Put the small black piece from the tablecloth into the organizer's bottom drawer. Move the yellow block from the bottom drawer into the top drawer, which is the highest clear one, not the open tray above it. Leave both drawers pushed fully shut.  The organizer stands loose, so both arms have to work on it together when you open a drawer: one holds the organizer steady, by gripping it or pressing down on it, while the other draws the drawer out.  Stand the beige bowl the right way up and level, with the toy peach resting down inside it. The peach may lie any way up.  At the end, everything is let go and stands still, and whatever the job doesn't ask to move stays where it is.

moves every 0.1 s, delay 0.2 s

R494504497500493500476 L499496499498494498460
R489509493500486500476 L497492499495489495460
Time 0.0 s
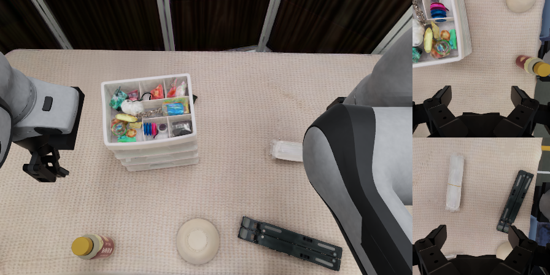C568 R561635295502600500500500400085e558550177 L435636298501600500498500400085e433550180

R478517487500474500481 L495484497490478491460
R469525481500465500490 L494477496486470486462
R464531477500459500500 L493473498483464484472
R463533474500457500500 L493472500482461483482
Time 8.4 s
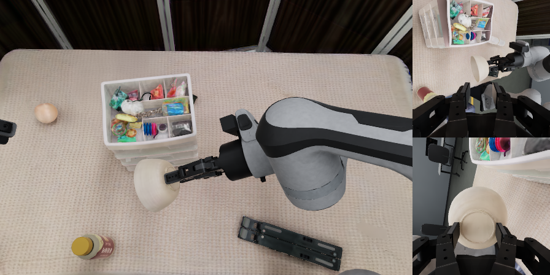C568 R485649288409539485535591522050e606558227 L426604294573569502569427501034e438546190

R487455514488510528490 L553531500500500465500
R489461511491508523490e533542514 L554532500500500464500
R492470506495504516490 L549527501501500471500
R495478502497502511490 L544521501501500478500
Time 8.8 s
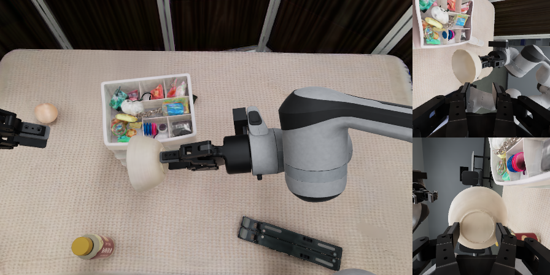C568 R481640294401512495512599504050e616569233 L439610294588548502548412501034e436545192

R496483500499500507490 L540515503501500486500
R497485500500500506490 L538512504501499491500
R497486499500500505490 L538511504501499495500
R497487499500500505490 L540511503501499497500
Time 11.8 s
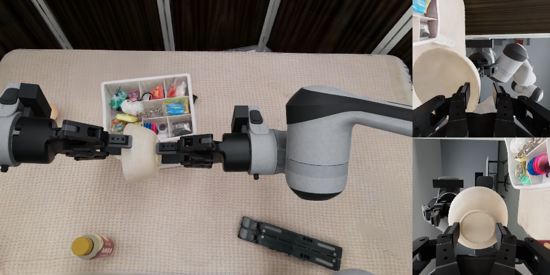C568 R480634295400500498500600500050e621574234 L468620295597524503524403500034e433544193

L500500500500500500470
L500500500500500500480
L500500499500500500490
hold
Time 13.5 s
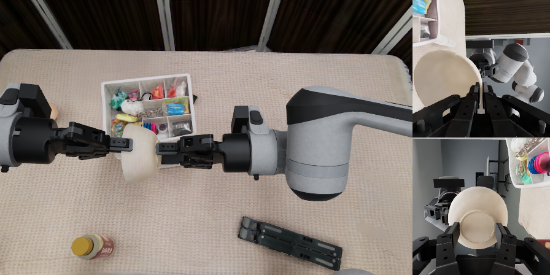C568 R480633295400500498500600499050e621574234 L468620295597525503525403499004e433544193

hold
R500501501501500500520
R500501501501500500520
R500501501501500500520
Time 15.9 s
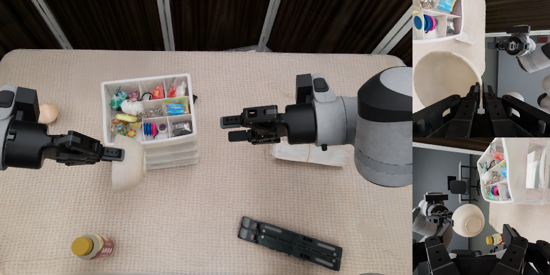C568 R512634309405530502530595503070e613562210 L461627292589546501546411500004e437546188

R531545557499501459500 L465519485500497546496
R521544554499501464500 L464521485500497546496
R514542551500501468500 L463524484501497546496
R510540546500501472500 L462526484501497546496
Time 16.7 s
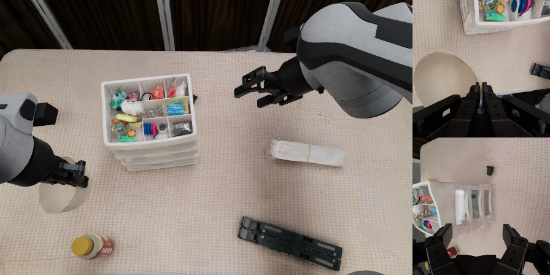C568 R525651335437578504578563502070e575545229 L440640283520598498598480499004e456560169

R509523528502500484500 L451524538502497530496
R509524526501500484500 L453523557501498520496
R509525525501500485500 L456524570499498512496
R507522517500500489500 L464528578498498504496
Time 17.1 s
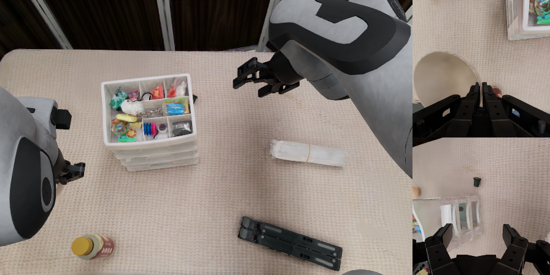C568 R526655344448585507585552502070e553544235 L426647288483598501598517501004e466562174

R506519510500499493500 L471532583497498500496
R505515505499499497500 L481545574498499497496
R504512502 L489557564499499496496
R503510502 L498566547499499495496
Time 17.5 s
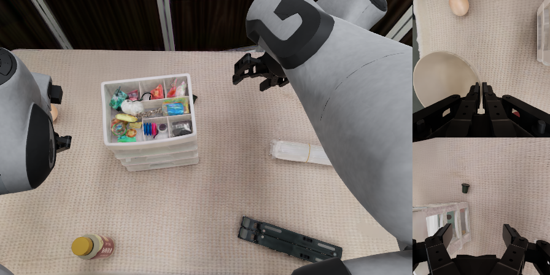C568 R527658348458590508591542502070e539547238 L412654305472596501596528501004e465550199

R502509501 L504570534500498495496
R501509501 L509565524501498495496
R500507501 L511559519502498495496
R499504501 L512547517502498495496
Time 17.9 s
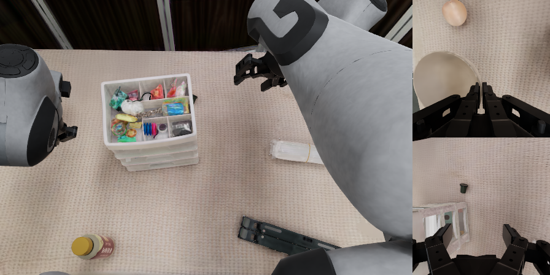C568 R528660349457590508590543502070e537548239 L407672315471596498596529500004e449543223

L512537517503498495496
L511530517503497495496
L510527516503497495496
R500498499 L508527515503497496496
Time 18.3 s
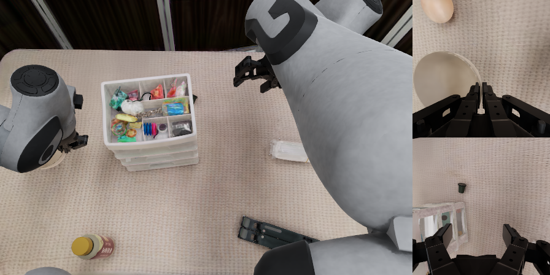C568 R528661349458590507591542503070e535549241 L408686316472596498596528499004e431544236

L507528513502498496496
L507527512502498496496
L508524512502498497496
L507517512502497497496
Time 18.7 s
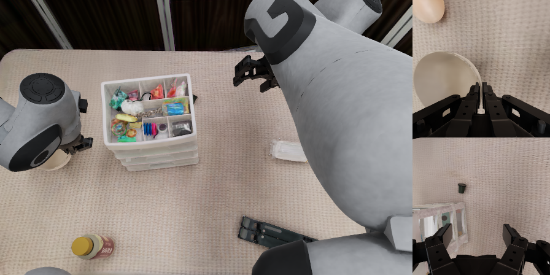C568 R528661349458591507591542503070e535550241 L408693317473596498596527500004e419546241

L507510512502498498496
L505504512502498499496
L504502512
L504501510
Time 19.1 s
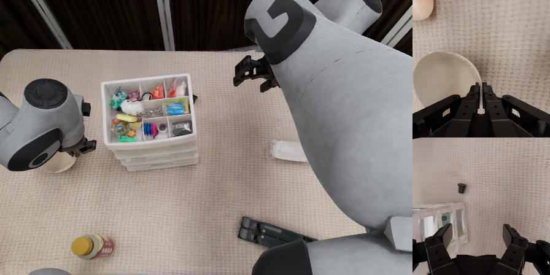C568 R528661349458591507591542503070e535550241 L409698317476597498597524500004e413549245

L504502510
L503501508
R500501498 L502501506
R500502498 L501501503
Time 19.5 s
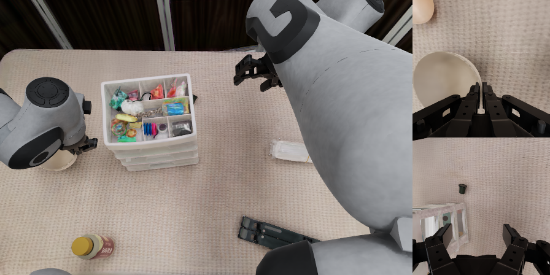C568 R528661350457590508591542503070e536549240 L410698318475597499597525501004e413550245

R500502498
R500501498
L500501498
L500501498
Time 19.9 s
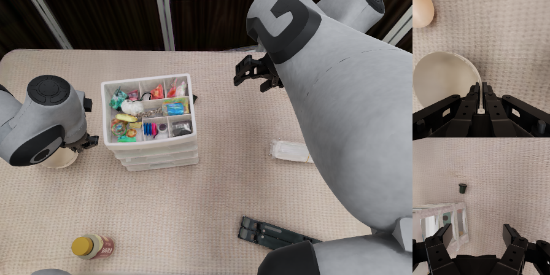C568 R528661349457590507590543502070e536549240 L410698320476597500597524502004e412550246

L500501498
L500501498
L500501498
L500501498
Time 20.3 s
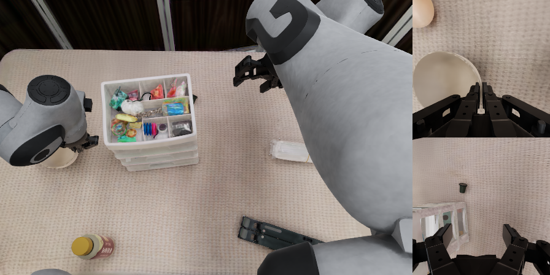C568 R528661349457590507590543503070e536549240 L410698320476597500597524502004e412550246

L500501498
L500501498
L500501498
L500500498500500500540
L500500498500500500540
L504485498500500500540
L508470499500500500540
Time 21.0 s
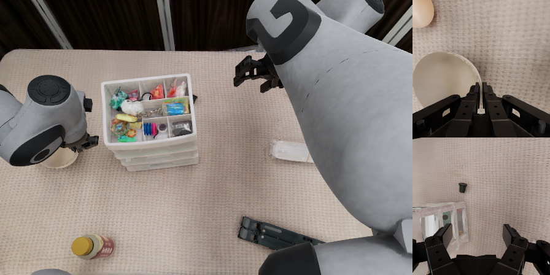C568 R528661349457590507590542503070e536549240 L410698320476597500597524502007e412550246

L505457504500500499540
L497448508501501500540
L474457519501502500540
L455470529501502498538
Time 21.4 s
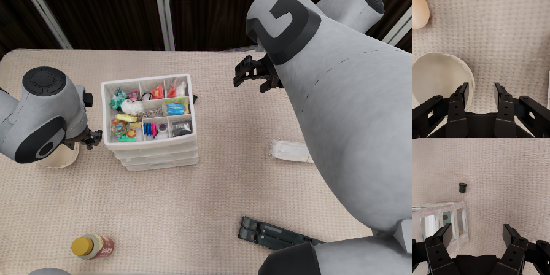C568 R528661349457590507591542503070e536549240 L414694322481598498598519503042e415549244

L440484543501501492529
L434494555501500486519
L436502560500500483510
L443507561500500481500
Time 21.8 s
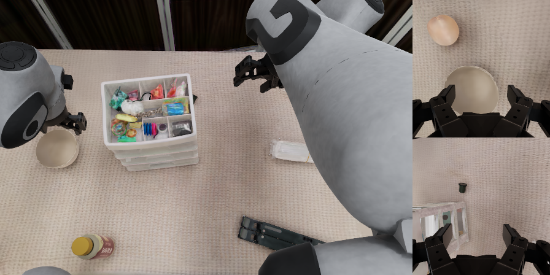C568 R528661349457590507591542502070e536549240 L401684329480598500598520502080e417547241

L460507553500501483500
L474504546501501486500
L489499533502502491500
L499493524502502494500
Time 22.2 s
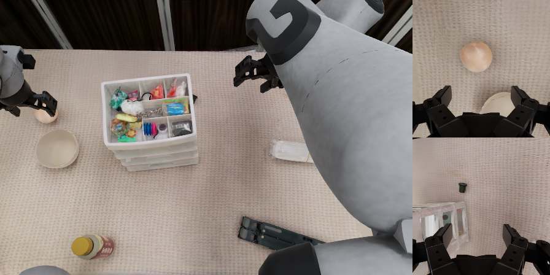C568 R528661349458590507591542502070e536549240 L382687342493600498600507504085e398556247

L503489516502502497500
L504486512502502498500
L504485510
L503485509
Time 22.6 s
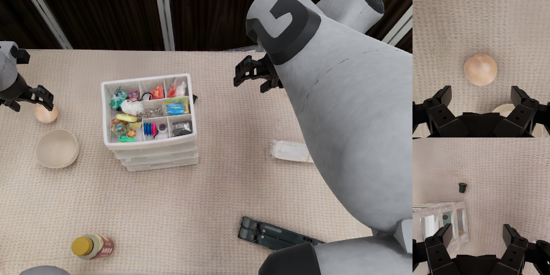C568 R528661349458590507591542502070e536549240 L379690347499600498600501503085e391562250

L502486507
L501489504
L501492500
L500496498
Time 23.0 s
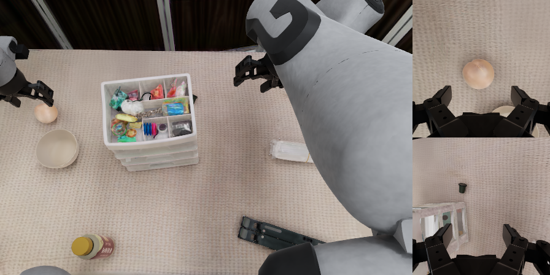C568 R528661349458590507591542502070e536549240 L380687349501600500600499502085e392561250

L500499497
L500501497
L501502497
L501502497
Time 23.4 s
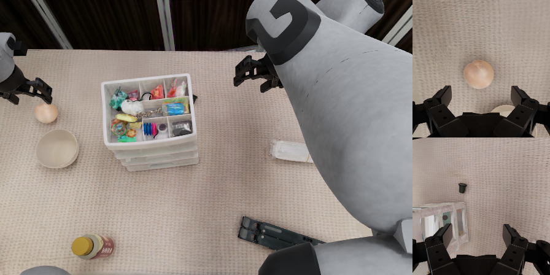C568 R528661349458590507591542502070e536549240 L380685350500600500600500502085e393561250

L501502497
L500501498
hold
hold
hold
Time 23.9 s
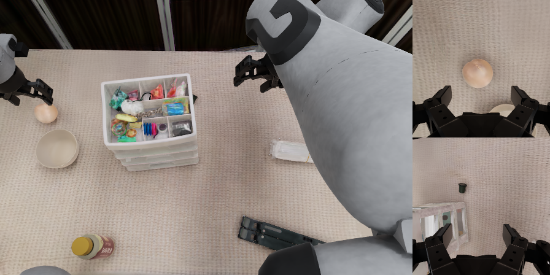C568 R528661349458590507591542502070e536549240 L380686349500600500600500502085e393560250

hold
hold
hold
hold
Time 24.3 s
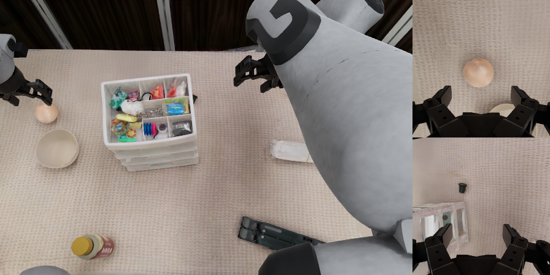C568 R528661349458590507591542502070e536549240 L380686349500600500600500502085e393560250

L499514503
L496528505
L495544506
L495557508
L498559508
L499555510
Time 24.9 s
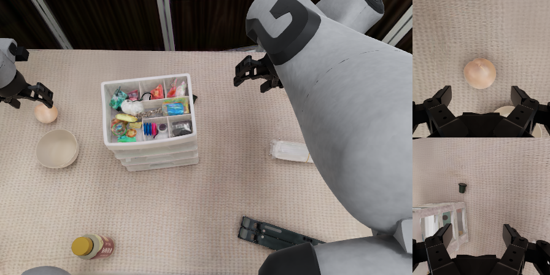C568 R528661349458590507591542502070e536549240 L379690348500600500600500502085e392562251

L498539511
L496524513
L494513513
L494508513
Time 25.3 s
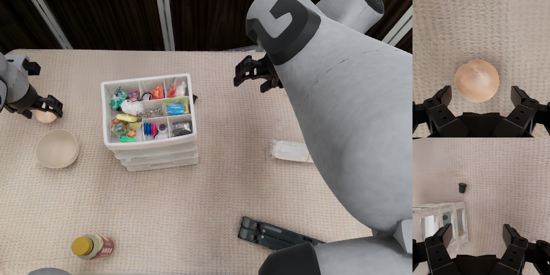C568 R528661349458590507591542502070e536549240 L380703347502600500600498502085e388568256

L494507512
L496508509
L499508505
L499506502
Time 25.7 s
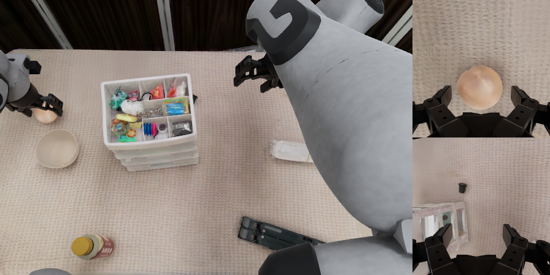C568 R528661349458590507591542502070e536549240 L379704350500600501600500502085e387570257

L499503500
hold
L499498498
L500497498
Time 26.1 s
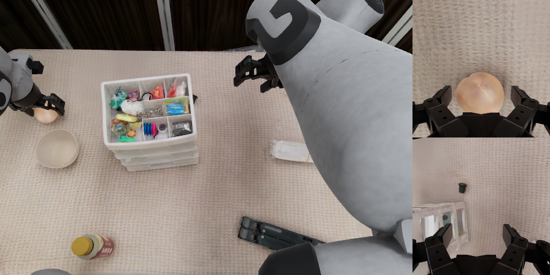C568 R528661349458590507591542502070e536549240 L379707351500600501600500502085e386572259

L500497498
L500497498
L500497498
L500497498
L500497498
L500497498
L501497498
L501498499
L502499498
L502500498
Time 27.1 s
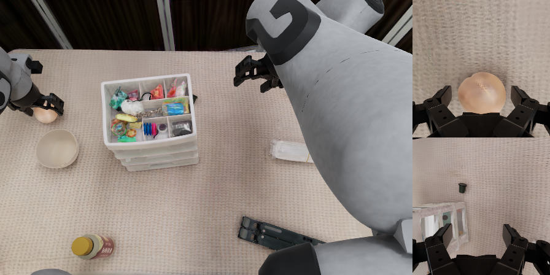C568 R528661349458590507591542502070e536549240 L378706351500600500600500502085e386572259

L502500498
L502500498
L502500498
L502500498
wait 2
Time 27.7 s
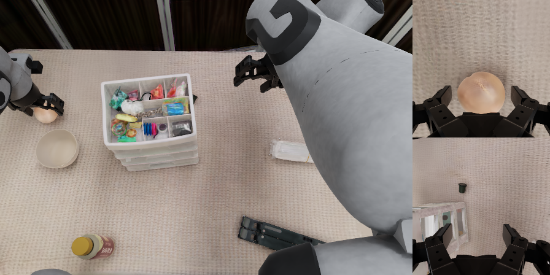C568 R528661349458590507591542502070e536549240 L379706351500600500600500502085e386571259

hold
hold
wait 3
L500501501500499500460
L500500501500499500460
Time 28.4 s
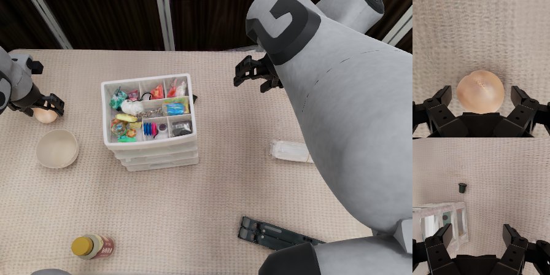C568 R528661349458590507591542502070e536549240 L379706350500600500600500502085e387571258

L500500501500499500460
L500500501500499500460
L500500501500499500460
L500501501500499500460
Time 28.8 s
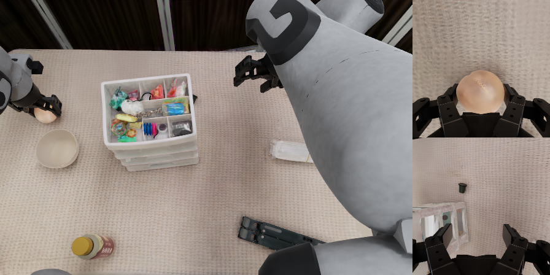C568 R528661349458590507591542502070e536549240 L379706350500600500600500502057e387571258

L500501501500500500460
L500501501500500500460
L500501501500500500460
hold
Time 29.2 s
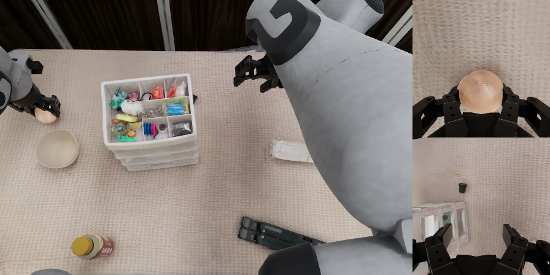C568 R528661349458590507591542502070e536549240 L379706350500600500600500502051e387571258

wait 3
L500488501
L500475501
L502453497
L503434492
L508430476
L513435461499502501490
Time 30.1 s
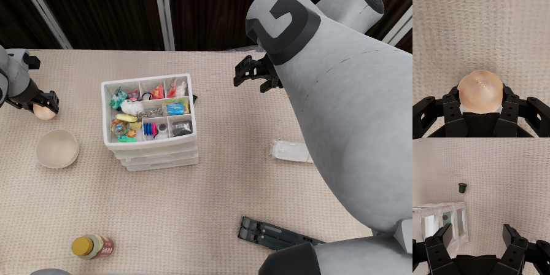C568 R528661349458590507591542502070e536549240 L380700352501600501600499504051e389568256

L523453440498503502490
L530470425497503502490
L531486421497502503490
L529496423498502504490
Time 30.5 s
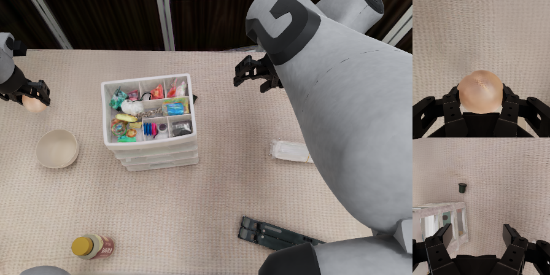C568 R528661349458590507591542502070e536549240 L385682346503600502600497504051e399556247

L521510436499502505490
L513520448500502505490
L506527464500502504490
L504531478
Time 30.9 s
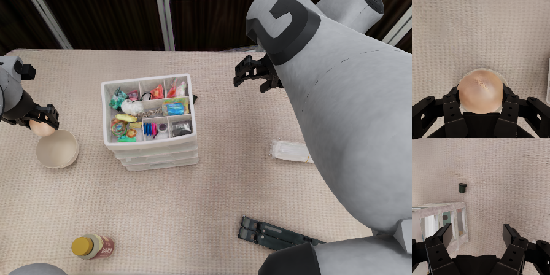C568 R528661349458590507591542502070e536549240 L395681328503600500600497504051e415547238

L500532489
L500533497
L502534502
L504534504
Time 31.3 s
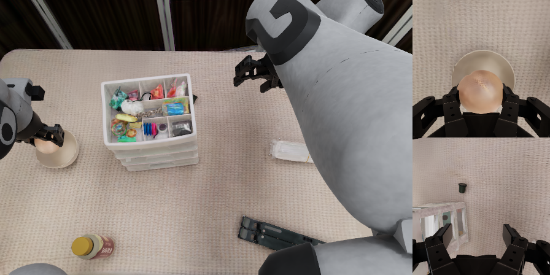C568 R528661349458590507591542502070e536549240 L395688320498600499600502503051e416546238

L505532504
L504529506
L502520507
L501513508
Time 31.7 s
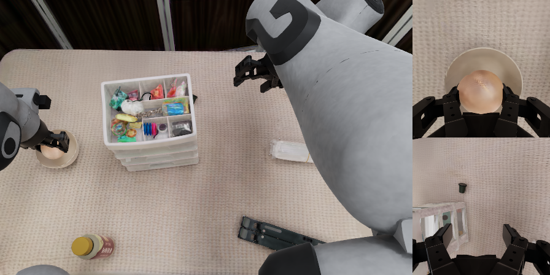C568 R528661349458590507591542502070e536549240 L396696318499600499600501504051e408549241

L500507508
L499504508
L499503507
L499504506
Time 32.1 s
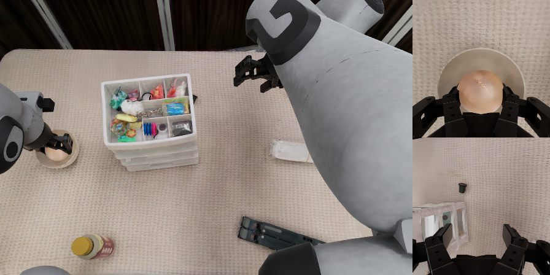C568 R528661349458590507591542502070e536549240 L396700319500600499600500504051e405551243

L500504505
L500504504
L500503502
hold
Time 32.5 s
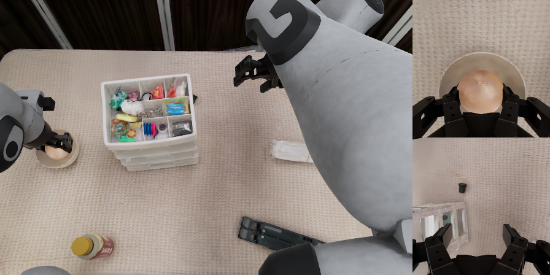C568 R528661349458590507591542502070e536549240 L396700320500600500600500503051e404552244

hold
hold
hold
hold
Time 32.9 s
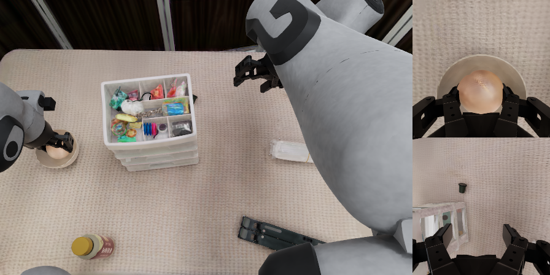C568 R528661349458590507591542502070e536549240 L396701320500600500600500503051e403553244

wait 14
L502500499
R495502490502497499460 L502500499500500500514
R491504480503493498460 L501500498500500500514
R481507460505487497464 L501500498500500500514
R478510448504484496475 L501500499500500500508
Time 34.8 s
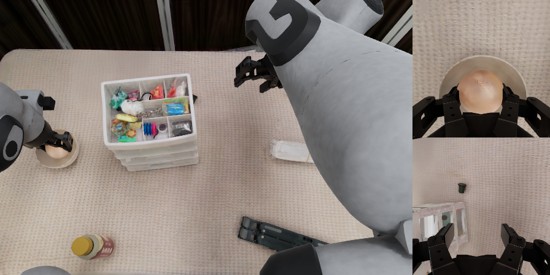C568 R528661348459591508591541504060e538548239 L396701321500600500600500502054e403553244

R475506452504485500485e609486479
R468506445505483503495e613493481 L500487500
R465503440506480505500 L501474500
R464503435508480503500 L500457499
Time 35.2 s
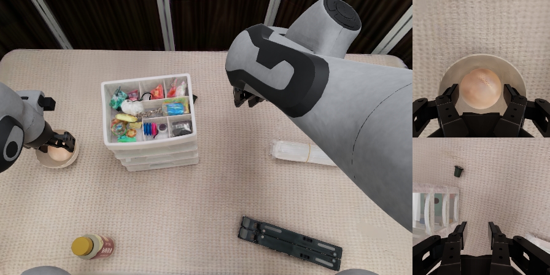C568 R524665337469595506594530518030e552544233 L396700320500600500600500502065e404552244

R464506432509481500500 L498444496
R461516433512486496500 L499435493
R459525435513490492500 L502430491498502503500
R459534444514498489500 L510423491498502504500
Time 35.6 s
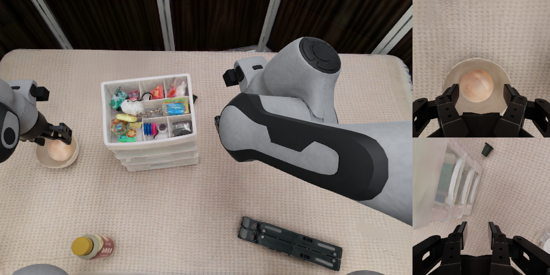C568 R513666320467594507588527539030e572544227 L397689323503600502600497504065e414548239

R461540454514504487500 L517417493498502504500
R472540470511507487500 L525411498499502504500
R483540483508509488500 L531407502500502502500
R491537494505510490500 L542414505501501500500
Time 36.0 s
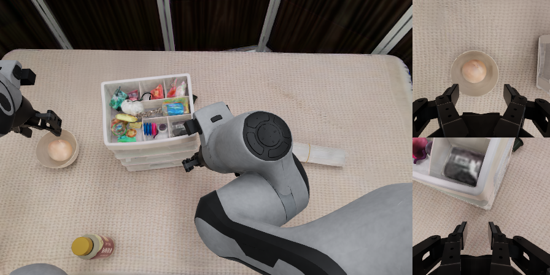C568 R497671303474594522587513547030e568542221 L400669321501600499600499504065e442544231

R496532501504510493500 L552424506502500499500
R495528506504510494500 L567448508502498497500
R492525508504510495500 L578467509501495497500e523510474
R487525509504511494500 L578488509500494496500e513506482
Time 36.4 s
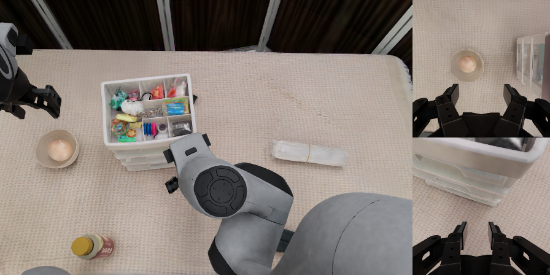C568 R492678297483593532591502542030e555542222 L412645322497600500600503504065e463547219

R485527509505512493500 L574501510500494496500
R481529509507513492500 L559507509499495495500
R478531508509514491500 L545507507499496495500
R477533508509514492500 L527503507499498495500
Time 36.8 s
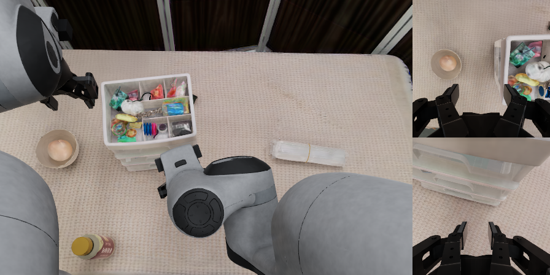C568 R488682295488592539594497534030e549543227 L433641324495600501599504510065e470550212

R476534508509513494500 L516499506500499495500
R478534510508511496500 L511498506500500495500
R481535511508510497500 L510498506500500495500
R484535513508508499500 L510498506500500495500
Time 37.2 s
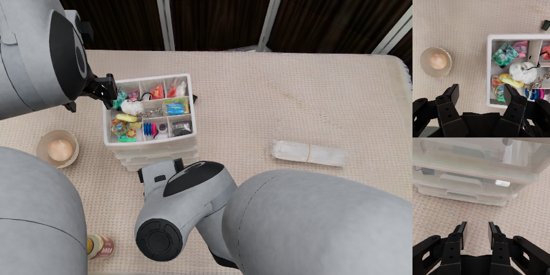C568 R481688294497588547597491523030e542545231 L439642325495600500599505512065e471551212

R486535513507507501500 L510498506500500495500
R487535514507506503500 L508498505500500495500
R488534514506505504500 L506499503499500496500
R489533515506504505500 L503500502
